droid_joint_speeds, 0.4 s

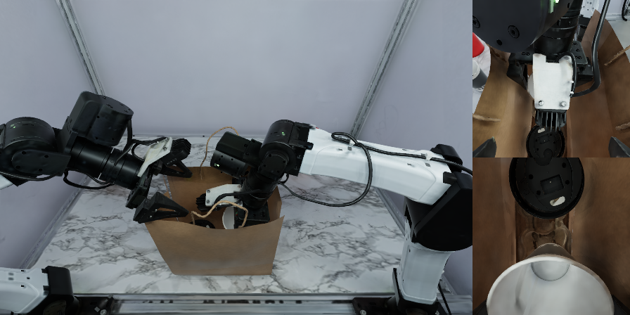R joints 71 109 110 -76 2 -23, 143 -14 197, 13 22 -97, 99 5 15, 88. L joints -54 64 73 -49 24 20, 121 103 310, 8 -81 -58, -100 -7 -4, 94. Camera -176 7 647, 77 -1 -64, 0 -100 2

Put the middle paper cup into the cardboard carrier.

[0.00, 0.00, 0.00, 0.00, 0.01, 0.00, 0.08, 0.00, 0.01, 0.01, -0.01, 0.01, 0.01, 0.00]
